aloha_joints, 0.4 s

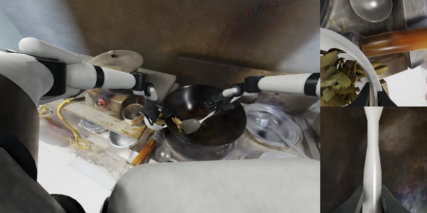R joints -60 52 -77 -80 -4 -7 -54, 491 -247 157, 0 18 -98, 93 37 7, 15. L joints -73 29 -91 -79 8 2 -75, 422 100 175, -39 2 -92, -74 59 33, 6. Torso joints 689. Base. Camera 65 55 678, 68 0 -73, -3 -100 -3
[-1.279, 0.504, -1.595, -1.379, 0.138, 0.030, -1.305, 0.07, -1.047, 0.913, -1.339, -1.394, -0.074, -0.116, -0.947, 0.16, 0.689, 0.000, 0.000, 0.000]

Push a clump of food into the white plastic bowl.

[-1.270, 0.557, -1.589, -1.480, 0.150, 0.110, -1.300, 0.00, -1.022, 0.880, -1.300, -1.333, -0.147, -0.231, -0.907, 0.00, 0.689, 0.000, 0.000, 0.000]
